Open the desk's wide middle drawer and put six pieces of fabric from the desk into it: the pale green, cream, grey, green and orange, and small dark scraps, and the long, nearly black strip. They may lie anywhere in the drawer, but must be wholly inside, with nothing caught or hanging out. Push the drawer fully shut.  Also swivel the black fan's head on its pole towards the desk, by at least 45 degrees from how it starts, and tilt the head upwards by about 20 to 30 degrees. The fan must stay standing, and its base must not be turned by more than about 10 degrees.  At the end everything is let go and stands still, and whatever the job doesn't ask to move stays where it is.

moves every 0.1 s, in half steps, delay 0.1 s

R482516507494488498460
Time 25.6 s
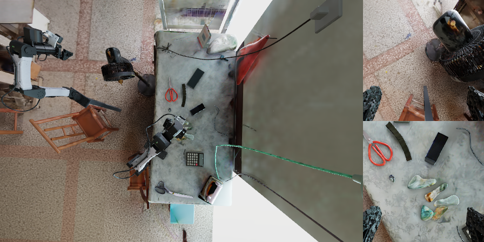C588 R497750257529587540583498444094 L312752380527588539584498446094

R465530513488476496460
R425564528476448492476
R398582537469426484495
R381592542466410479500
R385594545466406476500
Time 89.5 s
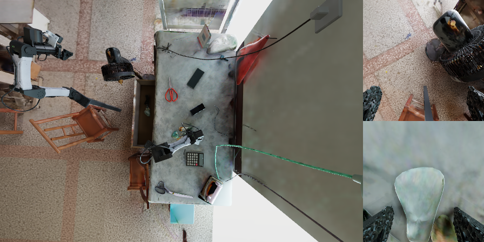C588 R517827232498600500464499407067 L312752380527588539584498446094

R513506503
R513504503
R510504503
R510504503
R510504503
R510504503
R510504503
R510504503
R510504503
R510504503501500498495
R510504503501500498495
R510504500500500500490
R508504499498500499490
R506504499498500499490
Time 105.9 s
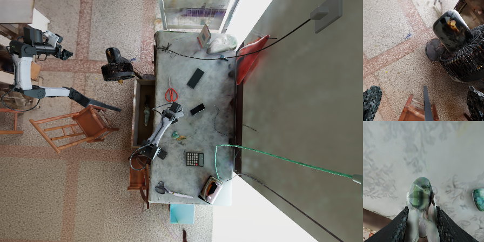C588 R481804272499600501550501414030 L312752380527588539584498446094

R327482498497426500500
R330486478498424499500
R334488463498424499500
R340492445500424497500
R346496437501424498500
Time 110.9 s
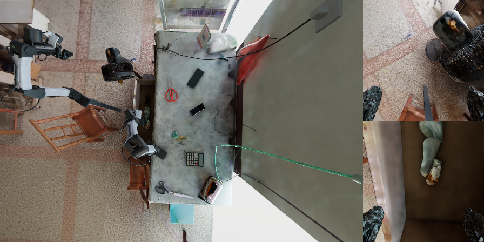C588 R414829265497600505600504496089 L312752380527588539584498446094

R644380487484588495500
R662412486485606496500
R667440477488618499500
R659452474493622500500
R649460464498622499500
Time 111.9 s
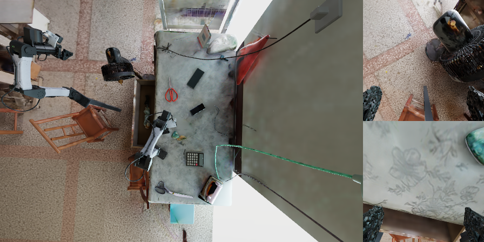C588 R471807254500600502511502401089 L312752380527588539584498446094

R598540434536606477500
R592532452536594472500
R577520476531568476500
R564510489524550478500
R548500504519530482500
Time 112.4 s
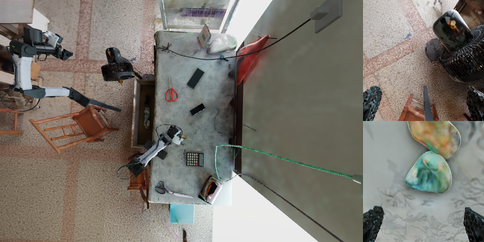C588 R485816238511599511452515413089 L312752380527588539584498446094

R534496508514518485500
R525492510511512489500
R522492507510510490500
R519494505509508492500
R519494505507508490500
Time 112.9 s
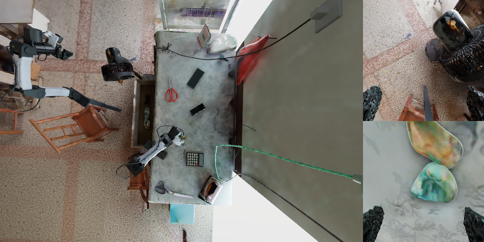C588 R488816238515598514447520418089 L312752380527588539584498446094

R514496505506506492500
R509496505505504494500
R504498501
R503500500
hold
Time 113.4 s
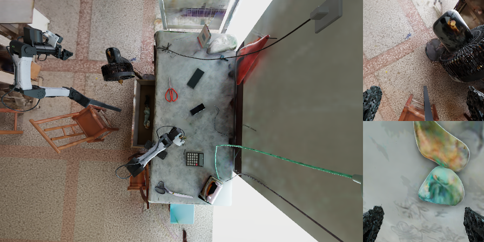C588 R490815239519597517445525420089 L312752380527588539584498446094

hold
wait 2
R499506494495498504500
R499512492494496505500
R497526488483490512500
R493540482477482520500
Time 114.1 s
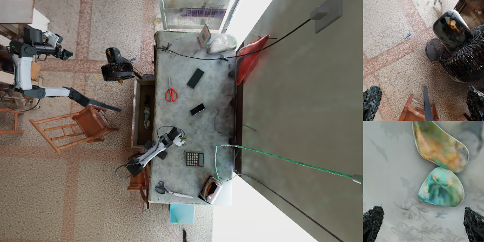C588 R490816239519597516444524421089 L312752380527588539584498446094

R494546485472482526500
R500536490475484526500
R506520499480488520500
R508508503486492515500
R503504500491494508500
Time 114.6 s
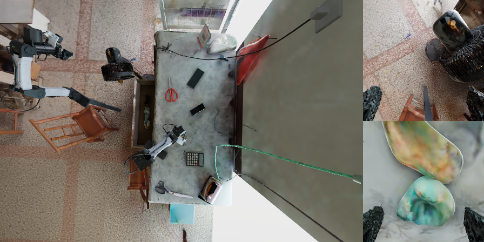C588 R489825237503600503447504415089 L312752380527588539584498446094

R500504497492494507500
R498506496494494505500
R498508496494494505500
R500510497495494504500
R500512497495494504500
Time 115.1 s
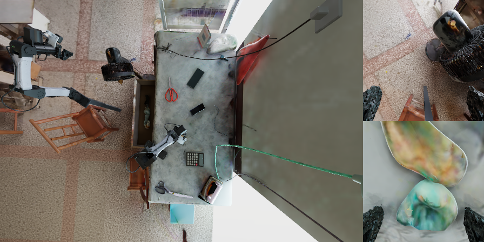C588 R489826237500600501447501415089 L312752380527588539584498446094

R500510497495494504500
R496508495495494504500
R496508495495494504500
R496508495495494504500
R496508495495494504500
R496508495495494504500
R496508495495494504500
R496508495495494504500
R496508495495494504495
R496508495495494504495
R496508495495496504490
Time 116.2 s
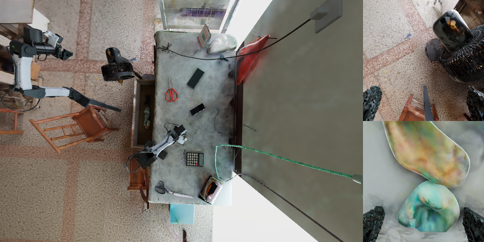C588 R489827237501600501448502415086 L312752380527588539584498446094

R496508495495496504490
R497508498496496502490
R500508500498496503490
R500508500498496503490
R497508500498496503490
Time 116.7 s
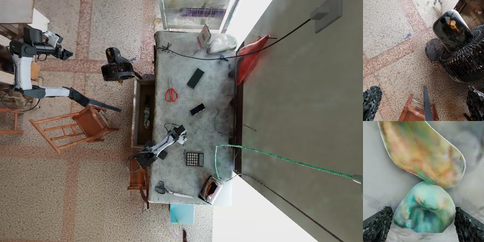C588 R489827236500600500448500415068 L312752380527588539584498446094

R497504500498498503490
R496506499498498503490
R497506500498498503495
R497506500498498503495
R496488499498498503495
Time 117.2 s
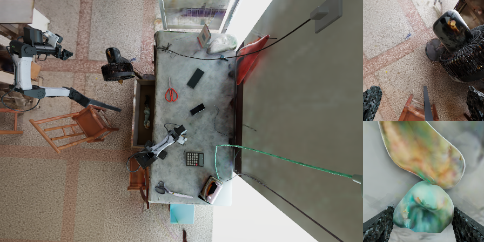C588 R489827236500600500448500414064 L312752380527588539584498446094

R496470499498498503505
R499428502
R499388502
R493358500499496502500
R479350491496492505500
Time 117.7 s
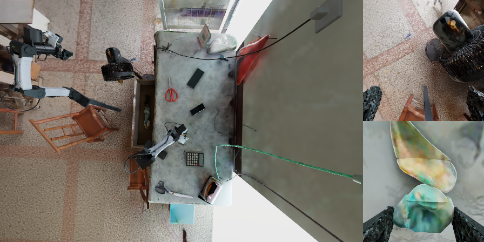C588 R492817239503600502448503414064 L312752380527588539584498446094

R437362497490468510500
R403374508487444513500
R365412527486412512500
R349442535485396509500
R344470532487386507500
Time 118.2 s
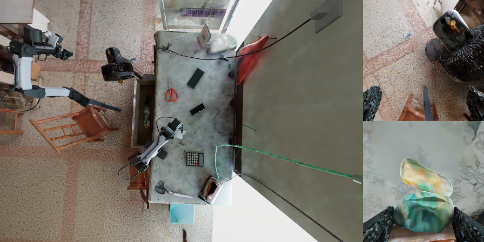C588 R481795247503600504478504403064 L312752380527588539584498446094

R354478529490386503500
R361480517494386501500
R361482509497386500500
R361486491498384499500
R361490477498384499500
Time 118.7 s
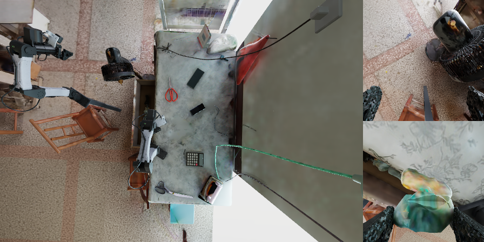C588 R450794255500600500556500417064 L312752380527588539584498446094

R361506464498384499500
R362522457498386499500
R382570462498402499500
R402614470497418498500
R443652486498450499500
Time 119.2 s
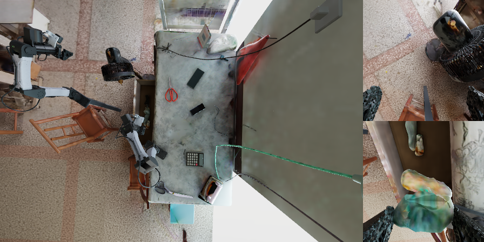C588 R421801248501600499598499479064 L312752380527588539584498446094

R464664505505472504500
R475666516510486507500
R473666525513492510500
R468662531514494511500
R464658533515494514500
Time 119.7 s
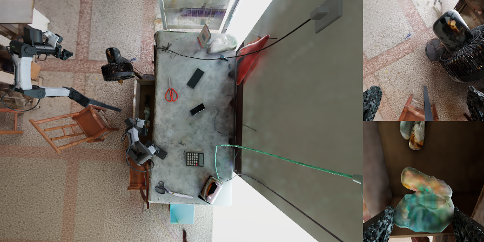C588 R420836243507599492600493494064 L312752380527588539584498446094

R463648535516496515500
R462640534518496516500
R463620532516496515500
R464604528515496514500
R465570526515496514500
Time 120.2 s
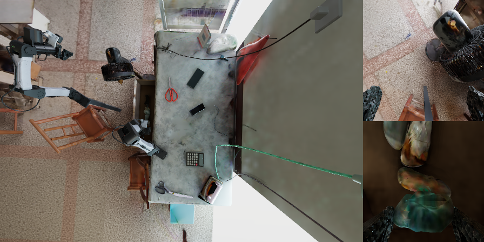C588 R420866243506600494600493495064 L312752380527588539584498446094

R465548526512498514500
R466522527509498512500
R473512519505498509500
R481506508
R488504499
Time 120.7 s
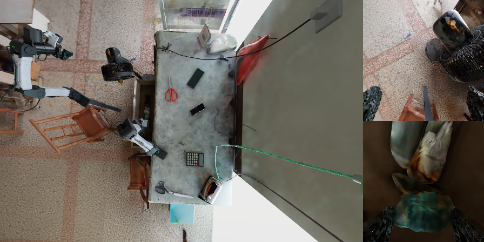C588 R417874247501600501600499496064 L312752380527588539584498446094

R492504494
R495504491
R493504492
R495502494
R496500495
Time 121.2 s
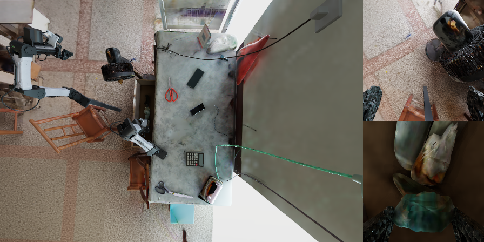C588 R416874247500600501600500496064 L312752380527588539584498446094

R501500496
R502500494
R504500495
R504500495
R504500495
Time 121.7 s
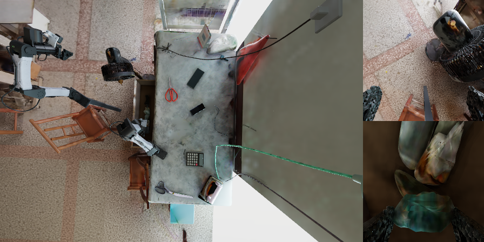C588 R416874247499600500600501497064 L312752380527588539584498446094

R502500497
hold
hold
hold
hold
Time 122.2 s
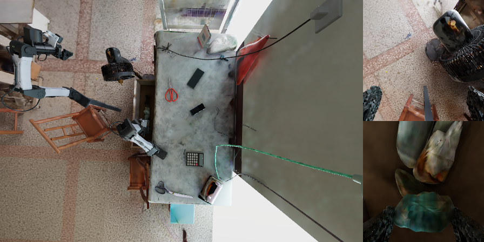C588 R416874247500600499600500497064 L312752380527588539584498446094

hold
hold
R502500501500502500516 L500500500500500500486
R502500501500502500516 L500500500500500500486
R502500501500502500510 L500500500500500500492
hold
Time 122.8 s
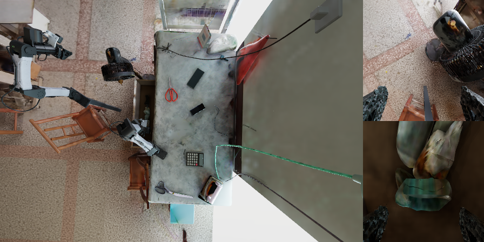C588 R416874247500600499600500497079 L312752380527588539584498446081

R502480501
R502458501
R499406502
R495360506
R499334502502500501500
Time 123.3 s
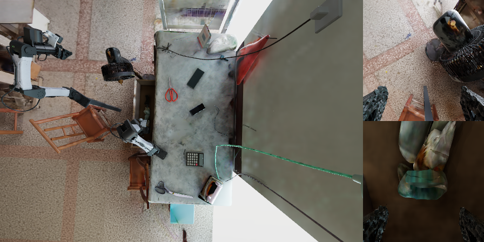C588 R415867247500600499600500497079 L312752380527588539584498446081

R510332487
R485362483487470487500
R448386495482444484500
R404430510481412483500
R387462516479392481500
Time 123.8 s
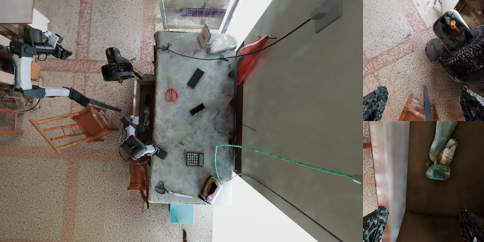C588 R404838253497600502599503511079 L312752380527588539584498446081

R388494515477382477500
R389502516476376479500
R419536513475378473500 L509510489505510506500
R451570508473382466500 L519520479511520511500
R504608495473392454500 L538546454526544528500
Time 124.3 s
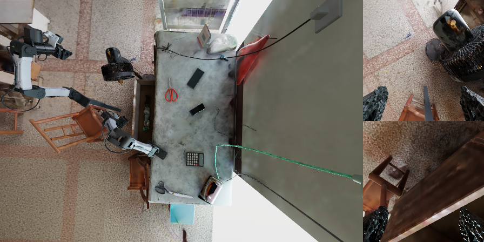C588 R376839259509599492568500573079 L312753379527588539584499445081

R536626492475400448500 L553558437544566539500
R580596494481418453500 L562564429556580546500
R607562499485434461500 L561562441563582546500
R630522504492454468500 L565560452567580547500
R637510509497468475500 L567562456567580547500
